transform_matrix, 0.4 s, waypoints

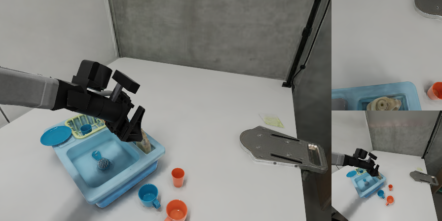R 561 -85 168, 65 -37 -67, -50 -87 0, 74. Camera 192 -371 565, 74 35 -58, 40 -92 -4
matrix: 0.579 -0.498 0.645 0.561 -0.330 -0.867 -0.373 -0.085 0.745 0.002 -0.667 0.168; gripper: 0.074

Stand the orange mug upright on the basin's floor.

matrix: 0.529 -0.681 0.506 0.514 -0.525 -0.731 -0.435 -0.135 0.666 -0.035 -0.745 0.184
